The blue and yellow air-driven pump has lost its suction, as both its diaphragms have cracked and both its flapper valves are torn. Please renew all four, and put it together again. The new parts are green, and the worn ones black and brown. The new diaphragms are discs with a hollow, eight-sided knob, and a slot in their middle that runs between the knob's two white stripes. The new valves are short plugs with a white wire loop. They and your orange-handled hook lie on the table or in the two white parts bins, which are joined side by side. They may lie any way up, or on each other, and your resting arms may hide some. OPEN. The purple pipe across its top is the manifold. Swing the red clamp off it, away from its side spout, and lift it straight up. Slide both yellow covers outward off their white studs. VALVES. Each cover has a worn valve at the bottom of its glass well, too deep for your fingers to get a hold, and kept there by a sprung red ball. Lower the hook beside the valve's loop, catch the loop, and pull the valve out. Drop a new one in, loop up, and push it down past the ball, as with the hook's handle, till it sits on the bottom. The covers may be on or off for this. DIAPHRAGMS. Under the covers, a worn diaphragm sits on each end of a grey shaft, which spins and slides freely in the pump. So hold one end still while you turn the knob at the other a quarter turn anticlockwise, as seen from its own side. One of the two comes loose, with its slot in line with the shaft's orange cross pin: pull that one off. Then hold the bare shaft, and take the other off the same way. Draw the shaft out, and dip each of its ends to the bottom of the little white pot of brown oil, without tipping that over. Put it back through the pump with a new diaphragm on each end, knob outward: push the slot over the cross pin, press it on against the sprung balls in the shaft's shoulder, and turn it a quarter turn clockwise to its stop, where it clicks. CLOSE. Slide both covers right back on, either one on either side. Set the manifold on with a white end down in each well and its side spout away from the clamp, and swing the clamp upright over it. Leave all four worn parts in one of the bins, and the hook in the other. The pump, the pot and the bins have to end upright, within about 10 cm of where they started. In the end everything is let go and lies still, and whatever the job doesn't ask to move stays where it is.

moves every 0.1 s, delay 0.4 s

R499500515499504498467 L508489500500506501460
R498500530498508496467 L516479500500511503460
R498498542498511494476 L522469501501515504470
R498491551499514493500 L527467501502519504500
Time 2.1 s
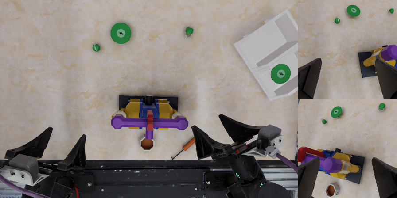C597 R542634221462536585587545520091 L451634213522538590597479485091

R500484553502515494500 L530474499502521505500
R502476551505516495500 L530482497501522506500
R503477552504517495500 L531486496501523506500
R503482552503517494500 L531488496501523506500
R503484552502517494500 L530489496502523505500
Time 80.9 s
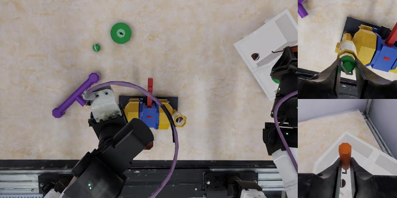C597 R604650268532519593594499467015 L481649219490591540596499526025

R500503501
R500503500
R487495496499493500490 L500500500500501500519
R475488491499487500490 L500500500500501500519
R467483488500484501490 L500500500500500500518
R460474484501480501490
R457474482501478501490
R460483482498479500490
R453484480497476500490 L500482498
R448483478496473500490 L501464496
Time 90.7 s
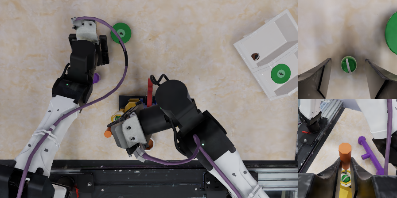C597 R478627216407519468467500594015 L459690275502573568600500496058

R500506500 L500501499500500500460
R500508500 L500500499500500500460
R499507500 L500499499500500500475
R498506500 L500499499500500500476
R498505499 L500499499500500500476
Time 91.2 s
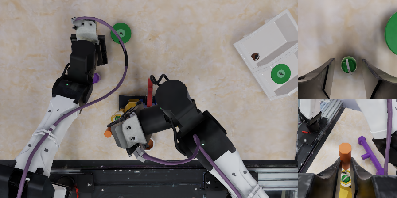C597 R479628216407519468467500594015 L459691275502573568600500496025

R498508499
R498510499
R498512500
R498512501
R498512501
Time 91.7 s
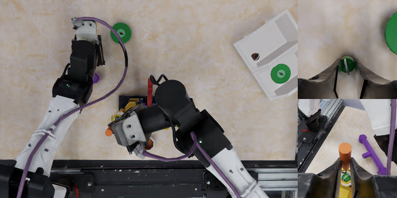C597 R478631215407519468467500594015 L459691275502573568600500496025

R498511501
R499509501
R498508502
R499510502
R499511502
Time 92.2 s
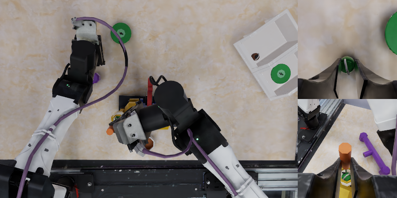C597 R478636215407519468467500594015 L459691275502573569600500496025

R499513502
R499514502
R499515502498501498490
R500514502498501498490
R500514502497502497490
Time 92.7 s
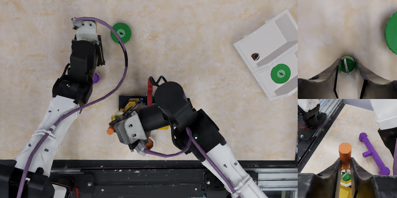C597 R478637215407518467466498594015 L459691275502573569600500496025

R500514503497502496490
R500513503496502496490
R500513503496502496490
R500513503496502496490
R500513503497502496490
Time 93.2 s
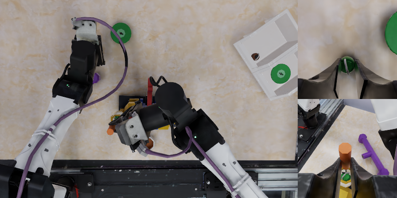C597 R478637215407516466465496594015 L459691275502573569600500496025

R500512502497502496490
R501512502497502496490
R501512502497502496490
R501512502497502496490
R500511502497502496490
R500511502497502496490
R500511502497502496490
R500510502497502496490
R500510502497502496490
R500510502497502496490
R501510502497502496490
R501510502497502496490
R501510502497502496490
R500510502497502496490
R500506502496502496490
R500502502496502496490
R500498502495503495490
R500495502495503495490
R501493502496503496490
R503492501497502497490
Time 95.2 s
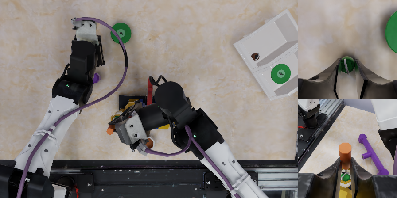C597 R478637215407516466465496594015 L459691275502573568600501496025

R505492500498502498490
R506492499498502498490
R507494499
R508496499
R508498499
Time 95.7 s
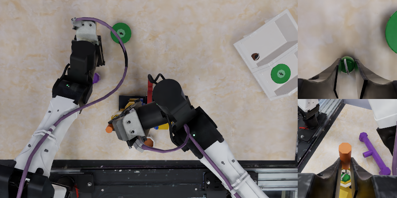C597 R478637216407518467466500594015 L459691275502573568600501496025

R508501499
R507504498
R507506498
R508509498498502498490
R508511498498502497490
R508511499498503497490
R507510499497503496490
R507510500497503496490
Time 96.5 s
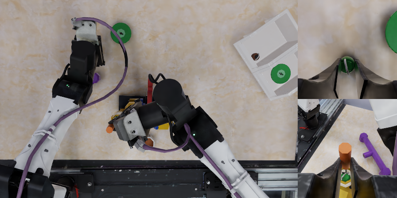C597 R478637215407517466465499594015 L459691275502573568600501496025

R507510500496503495490
R507510500496503495490
R507510500496503495490
R506510499496503495490
R506510499496503495490
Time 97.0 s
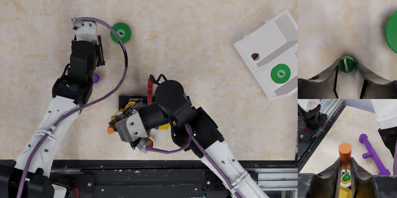C597 R478637215407516466465497594015 L459691275502573568600501496025

R506510499496503495490
R506510500496503495490
R506509499496503495490
R506510499496503495490
R506510499496503495490
R506509499496503495490
R505509499496502495490
R505509499496502495490
R505509499496502495490
R505509499495502495490
R505509499495502495490
R505509499495502495490
R504506500495502495490
R502504500495502495490
R501501501495502495490
R500498502496502495490
R500494503496502496490
R500489503497502497490
R500484502497501498490
R500479502
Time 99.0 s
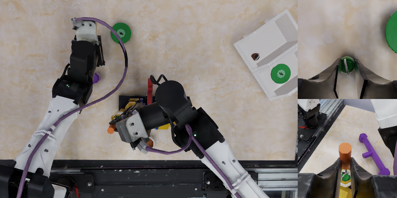C597 R478637215407517466466498594015 L459691275502573568600501496025

R501476503
R502473503
R504473504502500503490
R505474505503499504490
R504473504504498506490
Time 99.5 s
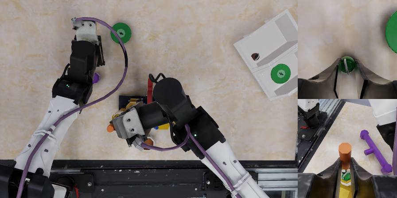C597 R478637216408520468468505595015 L459691275502573568600501496025

R503471504505497507490
R505471505505497507490
R504471505505497507490
R503471504505496508490
R503471503505497508490
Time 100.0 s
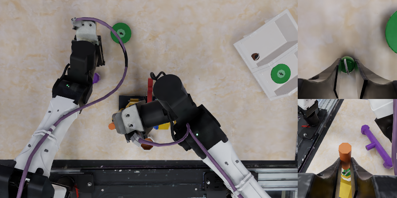C597 R480638217408524469471509595015 L459691275502573568600501496025

R503471504505497508490
R503471504505497508490
R503471504505497508490
R502472503505497508490
R501476502505498507490
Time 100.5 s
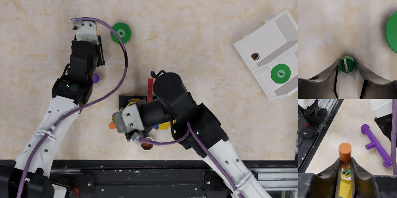C597 R480638217408524469470509595015 L459691275502573568600501496025

R499482501505499505490
R498487500505499504490
R496489497504498504490
R496490496504499503490
R497492497503499502490
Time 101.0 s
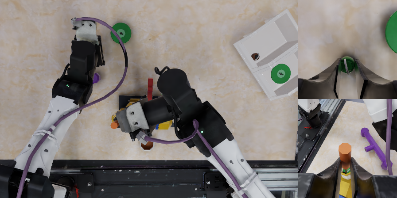C597 R482634219408521468469508595015 L459691275502573568600501496025

R499494497
R499497497
R499500497
R498502497
R498502498
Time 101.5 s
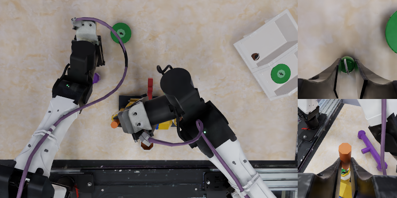C597 R482631219407519468468504595015 L459691275502573568600501496025

R499502499
hold
R500502501
R500502501
R500502501
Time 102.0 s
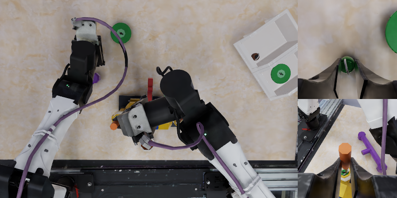C597 R481631219407519467467503595015 L459691275502573568600501496025

R500502501
R500502501
R500503500
R500503500
R500503501
R499503498500501500490
R498503495501501500490
R497503492502501500490
R497503489502502499490
R498503490502502500490
R499504493502503500490
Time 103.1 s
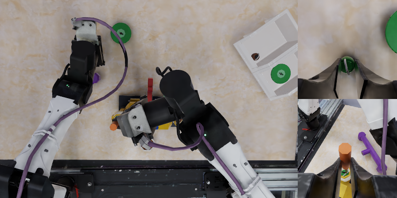C597 R481630219407519467467502594015 L459691275502573568600501496025

R499508497502503500490
R499512500
R499514500
R500515501
R501514500
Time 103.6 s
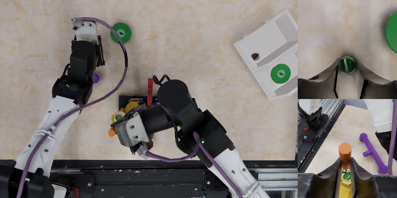C597 R480631215407520468467499594015 L459691275502573568600501496025

R501514500
R501513500
R502513500
R502513500
R502514500
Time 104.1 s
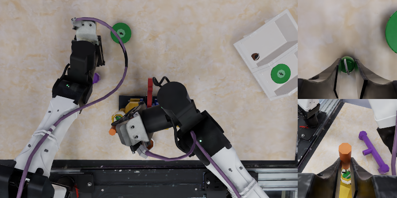C597 R480635215407520469468499595015 L459691275502573568600501496025

R502513500
R502514500
R502512500
R502510500
R502509500
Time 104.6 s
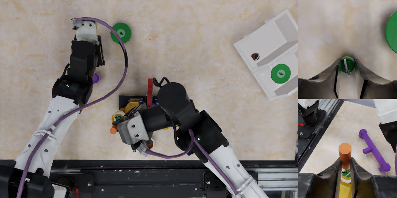C597 R480638215407520469468498595015 L459691275502573568600501496025

R502508500
R502509500498501498490
R502508500497501498490
R502508501497501498490
R502508501497501498490
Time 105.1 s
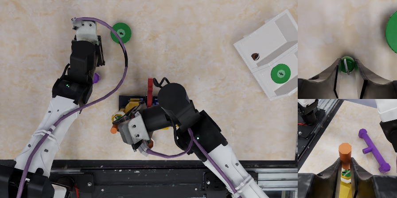C597 R480639215407519469468497595015 L459691275502573568600501496025

R502508501497501497490
R502508500497501497490
R502508500497501497490
R501507500498501497490
R501507500498501498490
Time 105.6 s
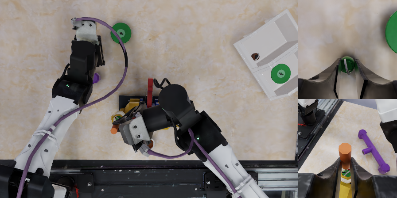C597 R480639215407518469468496595015 L459691275502573568600501496025

R501507500498501498490
R501506500498500498490
R501506500498500498490
R501506499
R501506499
R501506499
R501506499
R501506499
R501506499
R501506499
R499504501497500498490
R498501502496501497490
R496499503494501497490
R495497504494501497490
R495493505494501497490
R495490504495501498490
R496485504497500499490
R496481503
R496471502
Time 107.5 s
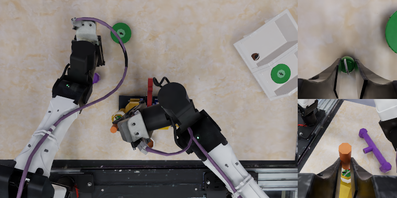C597 R480639215407520470469501595015 L459691275502573568600501496025

R496460502501499503490
R497448502502498505490
R497438500503497506490
R497446499504497507490
R497458499504496507490
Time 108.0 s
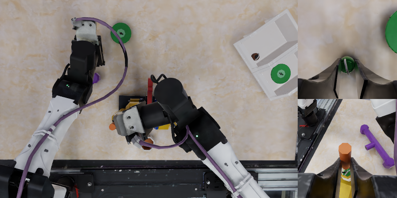C597 R480639217407525471473509596015 L459691275502573568600501496025

R497471499504496507490
R496472500506496508490
R495470501508496510490
R495471501508497510490
R495472502508497510490
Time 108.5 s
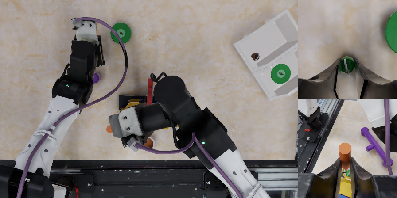C597 R480631217408526471473513595015 L459691275502573568600501496025

R496475501507497509490
R497479501506498507490
R498486500504499505490
R500493499502500502490
R501497499
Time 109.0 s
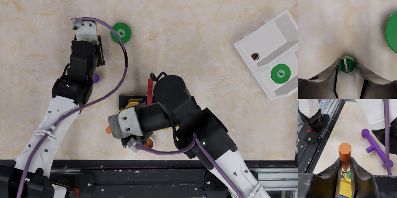C597 R479627217408523470471509595015 L459691275502573568600501496025

R502499499
R502499498
R502499498
R502500499
R501502499
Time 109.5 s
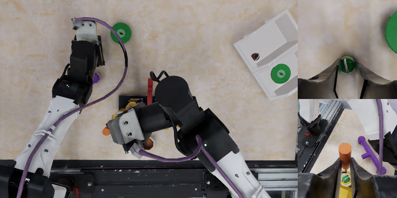C597 R478624217407520469470505595015 L459691275502573568600501496025

R501505500
R500506500
R500506501
R508505501499506499490 L500486495
R516503501499512499490 L499473489
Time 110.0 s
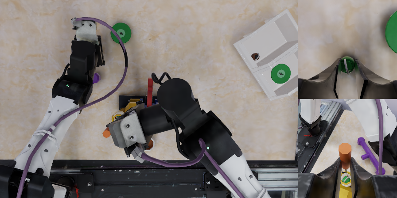C597 R479622217407520470470503595015 L459691275502573568600501496025

R520500502500515499490 L499465486
R520488506504518502490 L502456484500503500490
R520483511506520503490 L505457481499505500490
R518489512505520502490 L508465479497507501490
R519491513503521502490 L516467478497513501490
R520493514503522501490 L523467479497518501490
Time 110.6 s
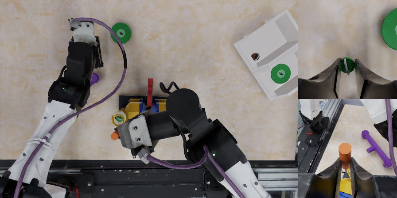C597 R484624214405522478479508597015 L459681273503572570600500496025

R518495514503520501490 L523472481498519501490
R520492514503521501490 L526470481498521501490
R521492515504522502490 L527469480498522501490
R520495514503521501490 L525472481498521501490
R521494514503522501490 L526469481498522501490
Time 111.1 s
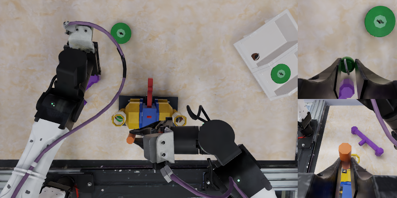C597 R493622213403523500501506600015 L463667267511572569599500485025

R522492515503523501490 L527468479498523501490
R520494515502521501490 L524472480498521501490
R523494515502523501490 L527471478498524501490
R525494515502524501490 L529472475498526501490
R521498514502521500490 L524479479497522501490
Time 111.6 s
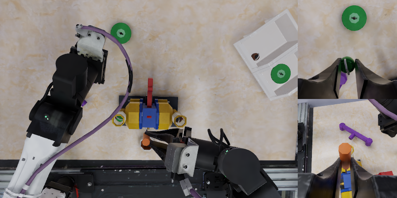C597 R502620213405523521523504597015 L471655263526572565593500463025

R524497513502522500490 L527482477498524501490
R527497513501525500490 L529486474497526502490
R531500511500528500490 L533490472497529502490
R533498510500529500490 L537491471497531501490
R532502510500528500490 L538501471496532501490
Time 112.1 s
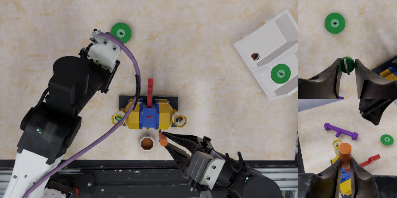C597 R511617215412520543545501590015 L479643258541571557581500442025

R532507512500528499490 L537511471495532502490
R522520512499521498490 L538519472494533502490
R513526512499515498490 L538521472494533502490
R505520511500509499490 L528518478495525502490
R500515511501506500490 L526516479496523501490
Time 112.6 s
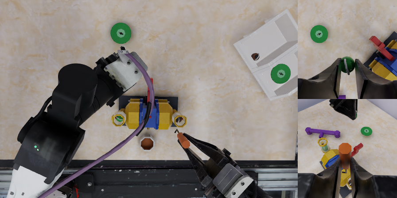C597 R523615215428519567568500573015 L490635250556570544559503419025

R497506509503504502490 L523515480496521501490
R496504508504503503490 L524514481496521500490
R496501507504502503490 L520515485496517500490
R495496507505502503490 L517516485495515500490
R495491508505502504490 L515514486495514501490
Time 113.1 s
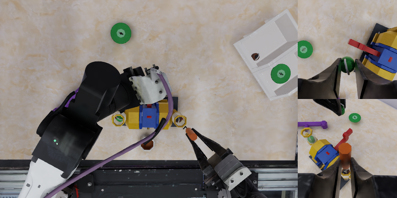C597 R527626215437525574576500565015 L499637243564572526535503406025

R495490508505502503490 L516513487495513500490
R496491507504502503490 L516513487495513500490
R496492507503501502490 L515515485495513500490
R496493506503501502490 L514514486495512501490
R497496505 L514514486495512500490
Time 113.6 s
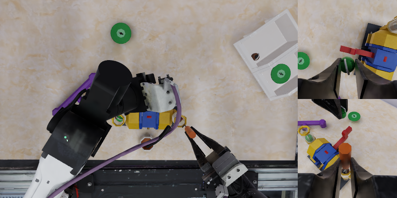C597 R527628215437524574576500564015 L504638241567572516520503402025

R498497504 L512513488495509500490
R499498502 L509513490494507500490
L507513492494506500490
L507512492494505500490
L506512493494505500490
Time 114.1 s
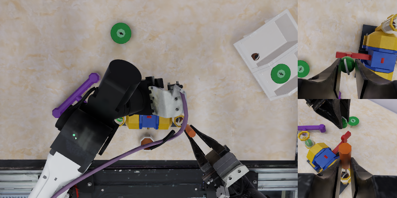C597 R526626217438520576577500563015 L507639239568572510511504401025

L506512493494504500490
L505511494495503500490
L504508494496502500490
L502503496
L501501497
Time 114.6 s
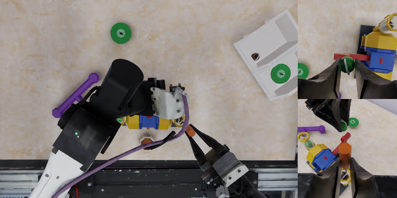C597 R526626217438520576577500563015 L508640238568573507508502400025

hold
hold
hold
hold
hold
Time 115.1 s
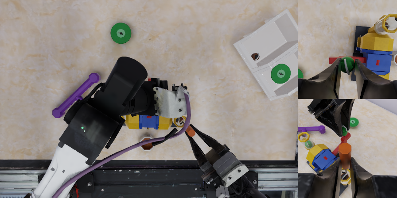C597 R526626217438520576577500563015 L509642236569572503506498400025

hold
hold
hold
hold
hold
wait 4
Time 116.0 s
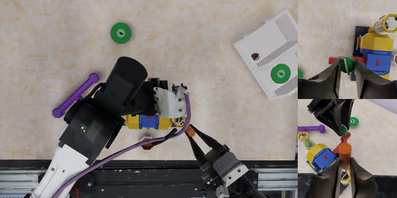C597 R526626217438521576577500563015 L509642236569573503506498400025

hold
R500504499
R500508498501500501490
R501512497502500502490
R501516497502500502490
R501517497
R501513499
R502510500
R504510501
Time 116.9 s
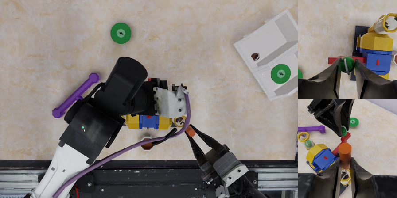C597 R527628217438520576577500563015 L509642236569573503506498400025

R506510502
R506511502
R506513502
R504514501
R503515501
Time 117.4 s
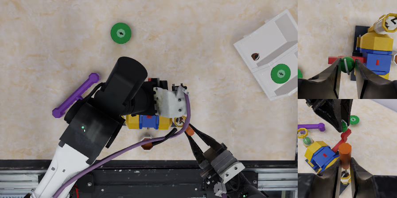C597 R527631217438519576577500564015 L509642236569573503506498400025

R502514501
R502512500
R502513500
R502514501
R503513501
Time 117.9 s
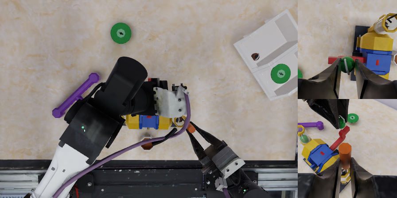C597 R528635217438519576577500564015 L509642236569573503506498400025

R503510501
R503507501
R502507500
R502508500
R502507500
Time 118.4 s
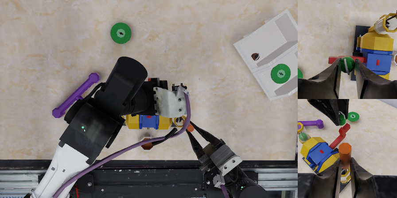C597 R528637217437519576577500564015 L509642236569573503506498400025

R502503500
hold
R500498500
hold
hold
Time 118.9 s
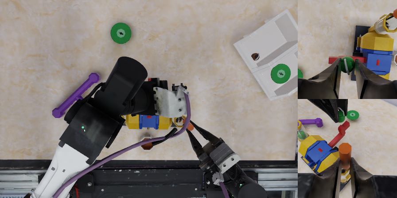C597 R528639218438519576577500563015 L509642236569573503506498400025

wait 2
R499502499
R497503499
R495503499
R494503499
R492503498
R492502498
R495501500
R497501501
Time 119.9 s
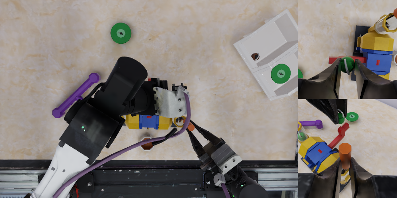C597 R528639217437517576577500564015 L509642236569573503506498400025

R499500502
hold
hold
hold
hold
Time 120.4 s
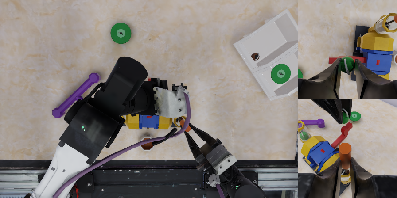C597 R526639217437518575577500564015 L509642236569573503506498400025

hold
hold
hold
hold
hold
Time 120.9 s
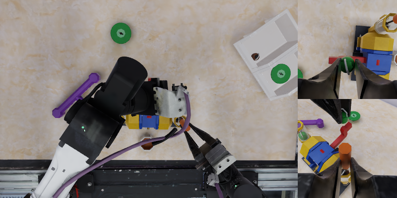C597 R526640217438518576577500564015 L509642236569573503506498400025

hold
R498497500499500500490
R498495501498499500490
R498493501
R498490501
R499489501
R499490501
R499491501
